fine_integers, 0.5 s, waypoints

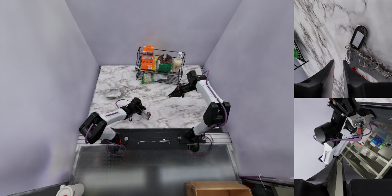R 259 -118 240, -4 84 -55, -68 -43 -60, 8. L 267 105 56, 47 -50 -73, -64 38 -67, 15. Camera -162 59 956, 49 -1 -87, -1 -100 1
25912,-11766,23950,-20455,7723,4743,817,26735,10461,5624,-12681,24409,-10420,1481

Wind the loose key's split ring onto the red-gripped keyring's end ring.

25913,-11770,23942,-20465,7740,4742,803,23176,12104,10757,-12659,24439,-10482,1538
